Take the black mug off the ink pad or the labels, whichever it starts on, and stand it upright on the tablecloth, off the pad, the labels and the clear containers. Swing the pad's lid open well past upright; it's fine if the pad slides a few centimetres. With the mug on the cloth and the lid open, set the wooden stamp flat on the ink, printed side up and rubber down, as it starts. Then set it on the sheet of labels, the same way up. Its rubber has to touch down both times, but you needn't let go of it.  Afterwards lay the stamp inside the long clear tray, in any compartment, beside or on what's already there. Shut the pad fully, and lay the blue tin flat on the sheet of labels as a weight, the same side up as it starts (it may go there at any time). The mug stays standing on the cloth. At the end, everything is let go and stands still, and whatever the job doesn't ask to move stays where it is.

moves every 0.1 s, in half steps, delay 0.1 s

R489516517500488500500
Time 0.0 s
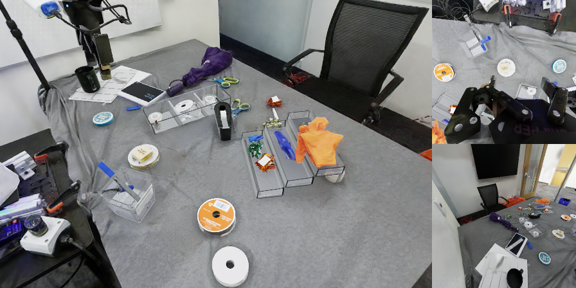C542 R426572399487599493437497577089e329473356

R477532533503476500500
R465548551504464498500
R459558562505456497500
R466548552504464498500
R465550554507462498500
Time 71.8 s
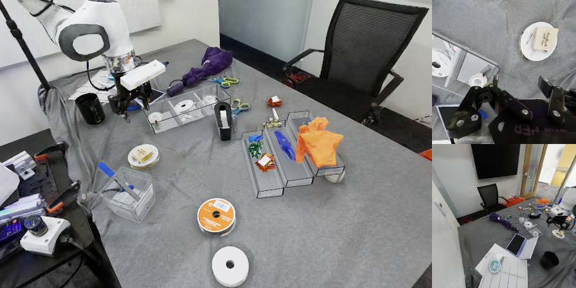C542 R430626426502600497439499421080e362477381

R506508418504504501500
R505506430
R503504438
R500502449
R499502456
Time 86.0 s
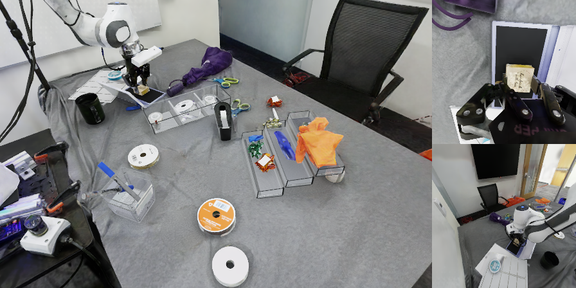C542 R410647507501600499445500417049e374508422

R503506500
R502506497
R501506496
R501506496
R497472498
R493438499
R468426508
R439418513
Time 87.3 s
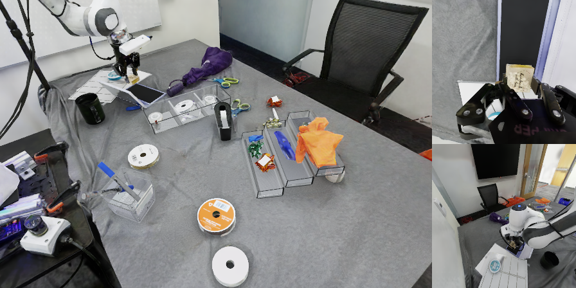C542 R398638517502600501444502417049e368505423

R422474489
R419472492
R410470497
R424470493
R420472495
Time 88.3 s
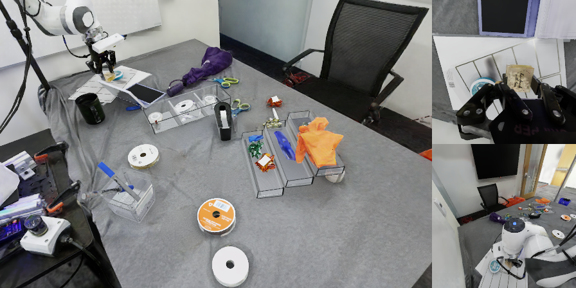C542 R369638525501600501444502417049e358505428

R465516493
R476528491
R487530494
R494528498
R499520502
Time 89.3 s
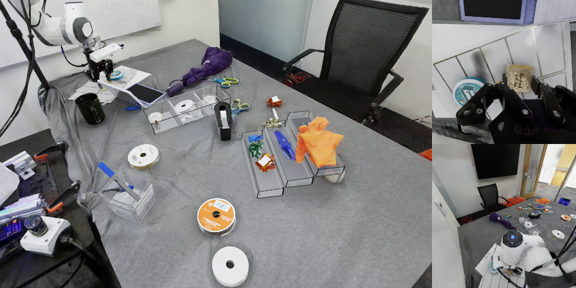C542 R363647524501600499444499417050e357510431

R499510502
R499514502
R499512502
R499512502
R499512502
R499512502
R499512502
R499512502
R499512502
R499512502
R504476498
R508440493
R518394484
R525350472
R519364464
R530360437
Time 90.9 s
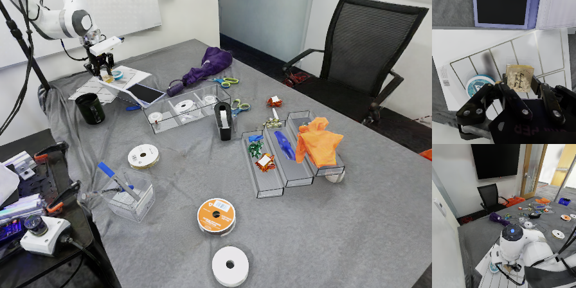C542 R367638526503600501443502418049e357506429

R536366413495496506490
R544386400495496506490
R549400393495496506490
R545414392495496506490
R523434406495496506490
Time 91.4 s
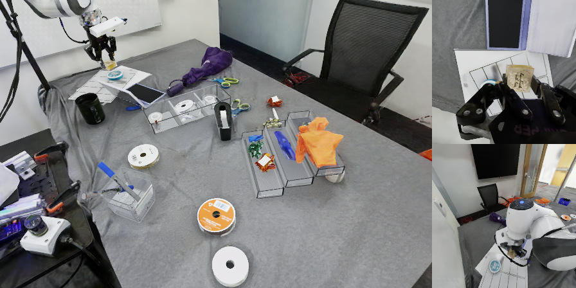C542 R379620519504600501442503418049e358495418

R523448406495502506490
R526458406497508508490
R538462400497514508490
R531466412497512508490
R537470412498514506490
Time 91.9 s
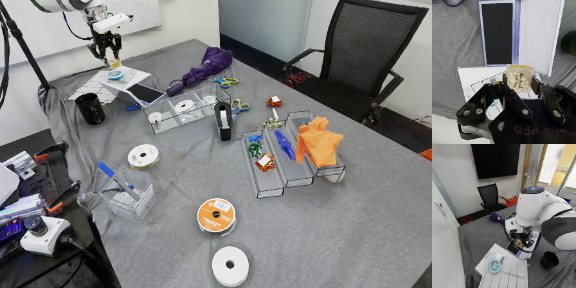C542 R389614508504600500437502422049e359489410

R538474410498514506490
R542476406499516504490
R533478417501514506490
R535478418502514504490
R538478417502516504490
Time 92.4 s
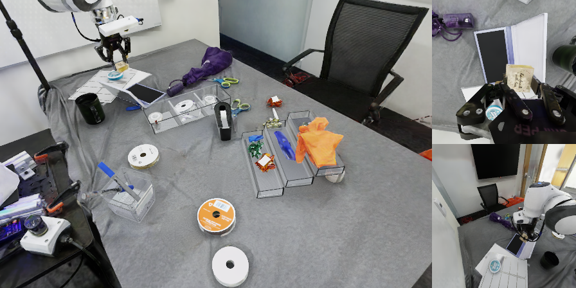C542 R400614497503600498429500430049e360486405

R544478412502518504490
R533478424503514505490
R535480423505516504490
R535480423505516504490
R542480416505518504490
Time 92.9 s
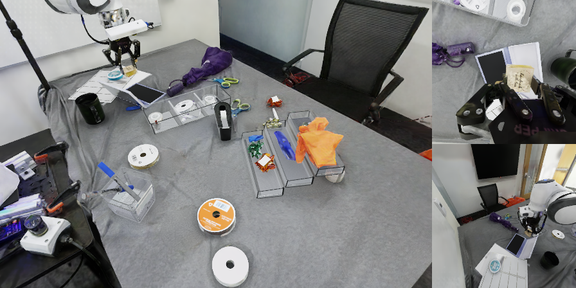C542 R411613486502600497421500439049e362484400

R530480427503514505490
R533488427503516505490
R533494427505516504490
R538502423505520504490
R525500436503514502490
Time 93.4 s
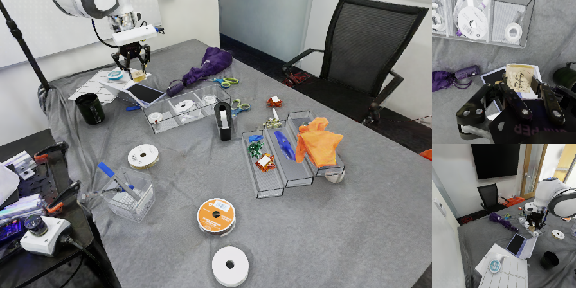C542 R423614475502600497414500449049e363483397

R524512437503508502490
R523524442505504504490
R526534442
R520532449503498505490
R515534458503498505490
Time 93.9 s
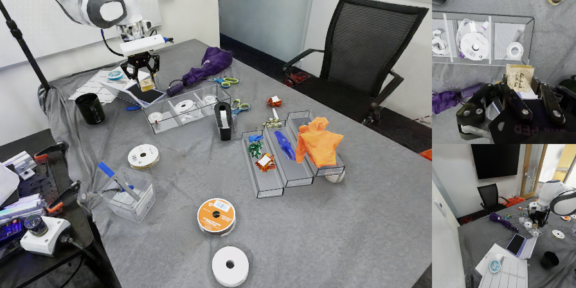C542 R431619465503600497411501455049e366484396

R509532469503496505490
R504528475505496504490
R502524478505496504490
R501518480505496504490
R495512483505496504490
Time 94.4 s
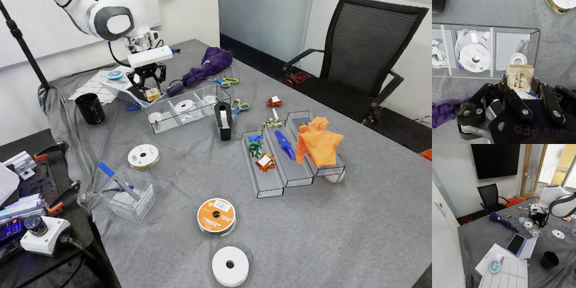C542 R436625461502600497411501455049e370486397

R495508483505498504490
R494506485503498505490
R495506483503498505490
R497508485505496504490
R497506488505496504490
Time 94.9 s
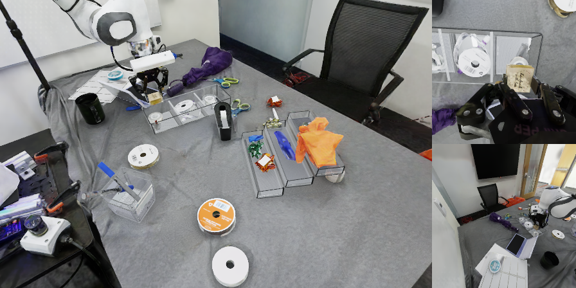C542 R437628459502600497411500455049e372487398

R493502489505496504490
R491498493505498504490
R489494494505498504490
R489492494505498504490
R488492493503498505490
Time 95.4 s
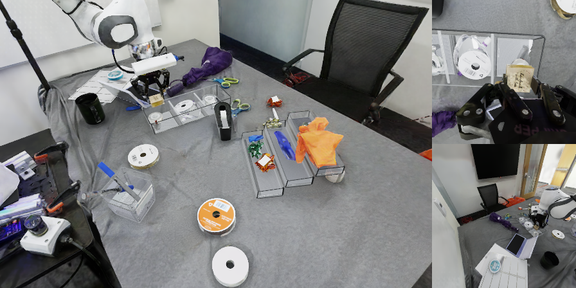C542 R438630458502600497411501454049e373488398

R488492493
R488492493
R488492496
R488490496
R491490498
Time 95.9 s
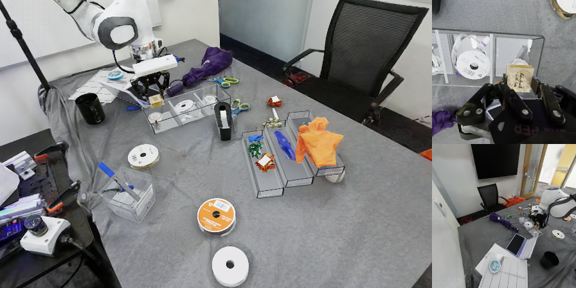C542 R438630458500600498411500454049e373488397

R494492498
R497494498
hold
hold
hold
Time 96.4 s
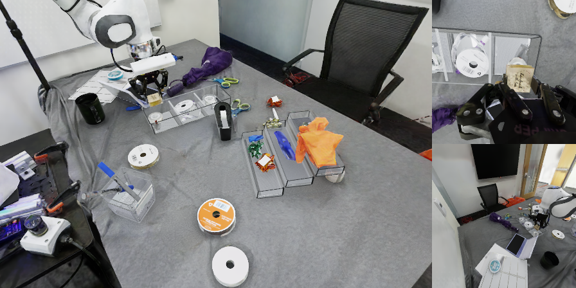C542 R437628457501600499412500453049e372487396

hold
hold
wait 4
R506522505
R511542509
R511542509
